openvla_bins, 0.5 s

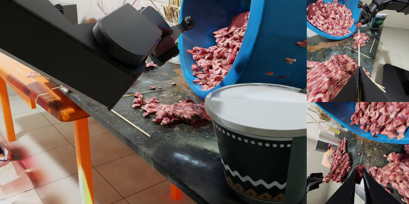R 19 -127 930, 8 23 97, 55 80 -23, 16. L -258 -177 1092, 80 51 -31, -51 32 -80, 3. Camera 389, 0 -92 -38

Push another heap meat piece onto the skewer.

90 108 143 173 95 171 5 128 128 128 128 128 128 0
